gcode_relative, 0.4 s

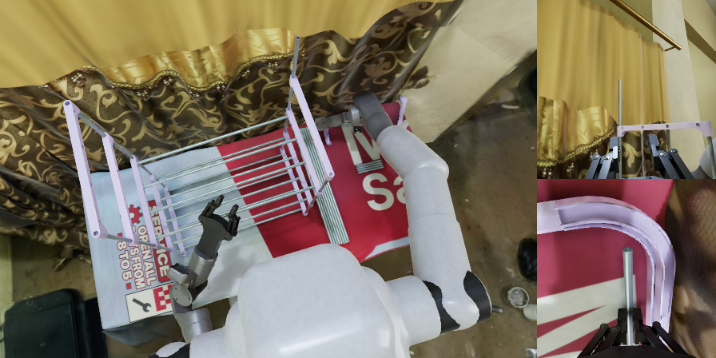R 539 -377 13, 24 -18 -95, 97 -4 25, 6. L 272 96 462, 55 -55 63, -74 -67 7, 31. Camera 121 44 1231, 23 -6 -97, -25 -97 0

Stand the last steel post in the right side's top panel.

T1 G91 G1 X0.2 Y0.6 Z9.4 A0.0 B0.0 C0.0 S0.0
T2 G91 G1 X0.0 Y0.0 Z0.0 A0.0 B0.0 C0.0 S30.8
